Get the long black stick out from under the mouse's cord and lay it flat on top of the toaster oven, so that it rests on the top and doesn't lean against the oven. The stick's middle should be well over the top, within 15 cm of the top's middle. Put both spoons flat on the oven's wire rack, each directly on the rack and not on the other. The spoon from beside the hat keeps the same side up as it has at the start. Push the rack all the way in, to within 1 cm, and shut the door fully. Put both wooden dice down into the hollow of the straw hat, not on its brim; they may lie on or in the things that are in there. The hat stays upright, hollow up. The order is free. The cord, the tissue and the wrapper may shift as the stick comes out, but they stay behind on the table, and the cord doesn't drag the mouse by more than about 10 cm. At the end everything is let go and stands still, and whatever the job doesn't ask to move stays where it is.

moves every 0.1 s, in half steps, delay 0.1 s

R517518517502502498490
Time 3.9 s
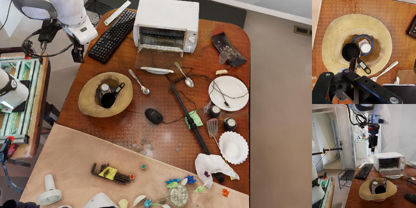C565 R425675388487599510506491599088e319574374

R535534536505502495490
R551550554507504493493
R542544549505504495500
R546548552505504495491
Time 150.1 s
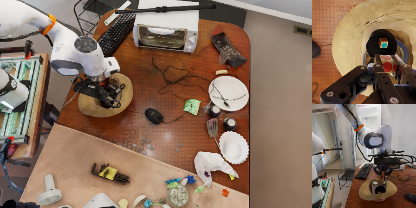C565 R439724370499600502406498533019e352580364

R481490518495484497490
R481490518495484497490
R483490515495484497490
R485490509496488499490
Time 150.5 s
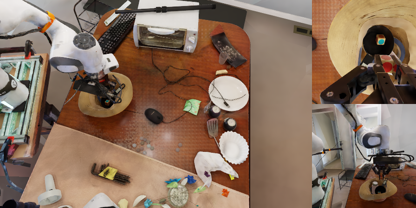C565 R438724373499600502404499528019e351580365

R487490505496490499490
R490492500498492498490
R490492500498492498490
R489492498496492499490
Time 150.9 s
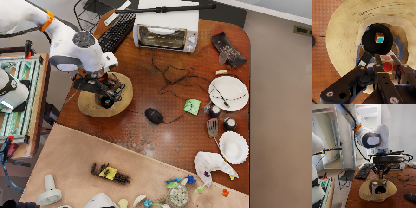C565 R438723374499600502404499526019e351580366

R489492498496494499490
R489492498496494499490
R492492500
R496494501
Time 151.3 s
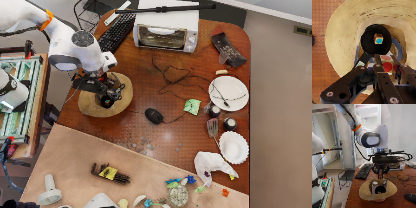C565 R437723374499600501403499524019e350579367

hold
hold
hold
R502504502
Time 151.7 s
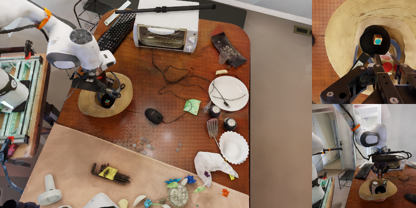C565 R436722374500600499403500523019e349579369

R502504502
R502504502
R502504502
R502504502
R502504502
R502504502
R502504500
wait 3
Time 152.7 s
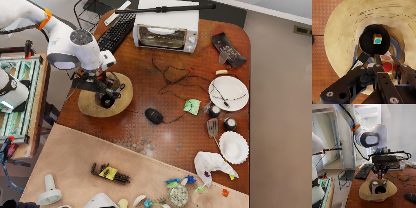C565 R436722374500600500403500523019e349579368

R504498497
R504498497
R503528493
R504558491
R502576491
R502594500
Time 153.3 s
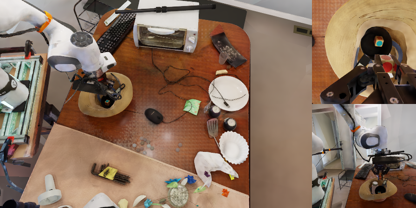C565 R436725372500600499402501522019e352580366

R501598506
R506592509
R508564511
R510552508
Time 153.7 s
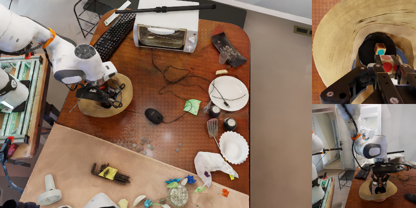C565 R435739372500600501402500522019e361586358

R511542506
R509538504
R507534505
R507530505
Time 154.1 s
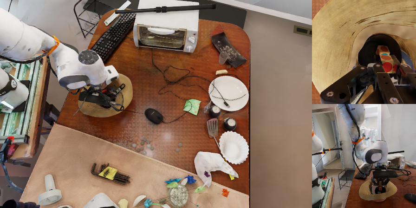C565 R436745372499600501402499522019e367590355

R507526505
R507524503
R507522503
R505522503
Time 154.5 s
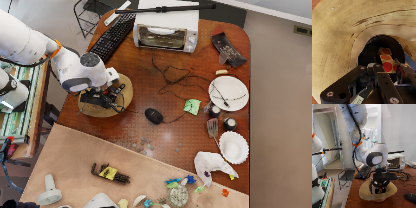C565 R436749372499600501403499522019e370592354

R505520503
R505514503
R505508503
R505504503
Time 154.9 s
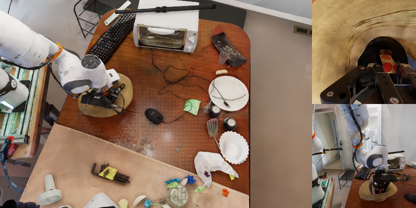C565 R436751372499600501403499522019e372594354

R503504506
R503502506
R501502506
hold
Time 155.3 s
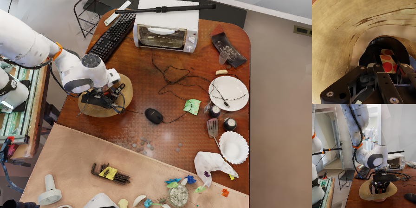C565 R437751372500600500403500523019e372594354

hold
hold
hold
R498502498500502500514
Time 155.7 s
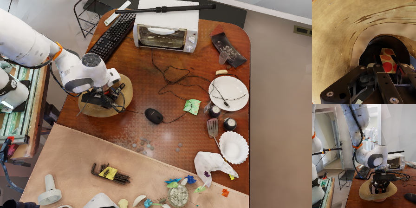C565 R437752373500600500403500523019e372594355

R498502498500502500507
R498502498500500500507
hold
R504496497
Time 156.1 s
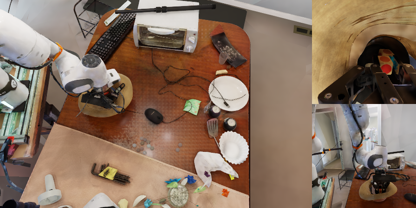C565 R436753373499600500403499524026e373595354

R504492497
R504492497
R502494498
R500494498
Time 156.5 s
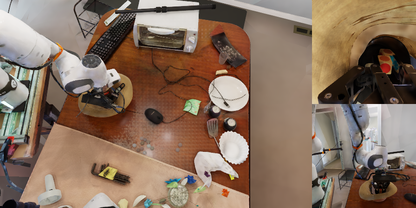C565 R437753373500600500403500524026e373595354

R500494498
R500446498
R498396498
R495352497
R484328489
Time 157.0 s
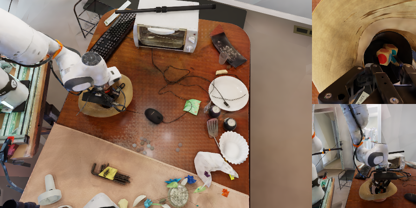C565 R440746374502600502403501525026e369592356

R478324468495496505510
R477332451495496505510
R486348427495496505524
R498362411497496505517
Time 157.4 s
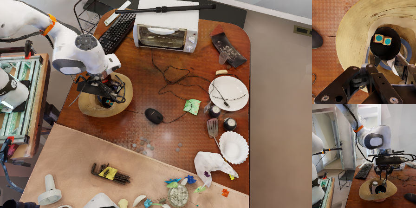C565 R442721370502600501403502525038e352580364

R510370402499496504532
R521374405503496506523
R527378407505496505531
R532380409507496505522
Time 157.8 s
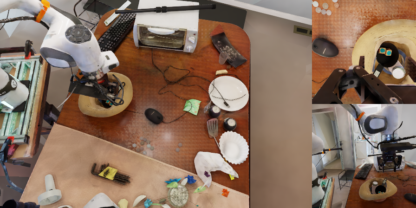C565 R445701355502600497403503525070e342576373

R523416441507496505514
R511454471509496504505
R500486500509496504500
R494502511509494506500
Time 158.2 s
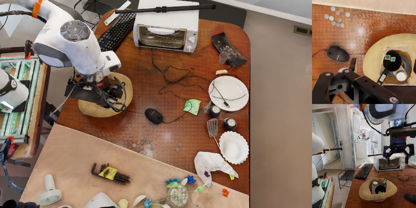C565 R449688344503600496403504526088e340576373

R492504514509496506500
R494504513509496504500
R498502511509496502500
R501502506507498503500
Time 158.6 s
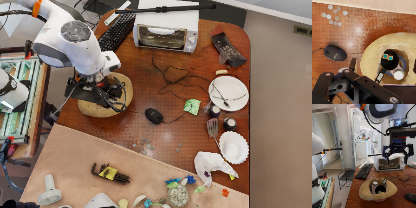C565 R448688345501600498403501524088e340576373

hold
hold
hold
hold
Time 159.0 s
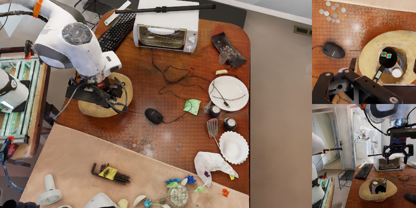C565 R448688346500600500403500524088e341576372

hold
hold
hold
hold
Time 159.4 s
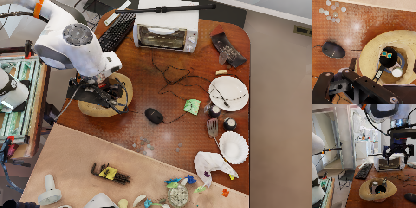C565 R449689346500600501403500524088e341576372

hold
hold
hold
hold
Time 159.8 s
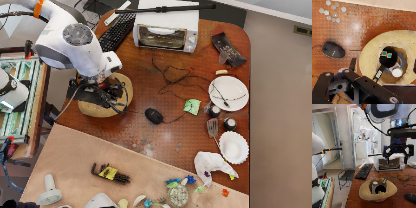C565 R449689346500600501403500524088e341576372

hold
hold
hold
hold
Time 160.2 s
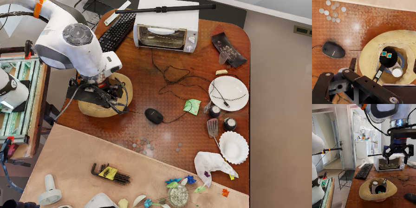C565 R449689346500600501403500524088e341576372

hold
hold
hold
hold
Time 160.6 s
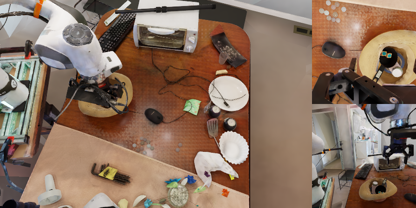C565 R449689346500600501403500524088e341576372

done
